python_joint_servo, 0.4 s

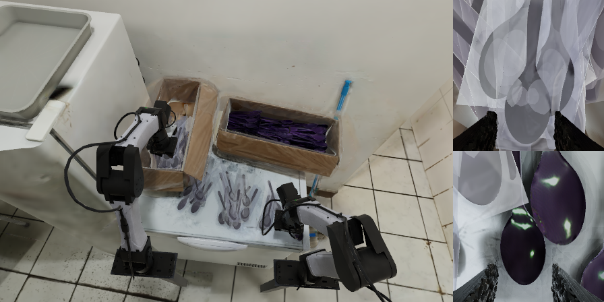R joints 19 81 24 -31 0 26, 163 -216 23, 4 0 -100, -13 -99 -1, 42. L joints -2 117 92 -64 0 3, 392 257 122, 2 0 -100, -9 -100 0, 43. Camera -97 2 984, 52 2 -86, 6 -100 1
right.servo_j([0.340, 1.410, 0.422, -0.537, 0.008, 0.461])
right.gripper.move(0.042)
left.servo_j([-0.037, 2.038, 1.610, -1.113, -0.003, 0.044])
left.gripper.move(0.043)

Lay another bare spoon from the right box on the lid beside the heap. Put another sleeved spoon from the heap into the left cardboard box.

right.servo_j([0.336, 1.406, 0.425, -0.551, 0.009, 0.456])
right.gripper.move(0.043)
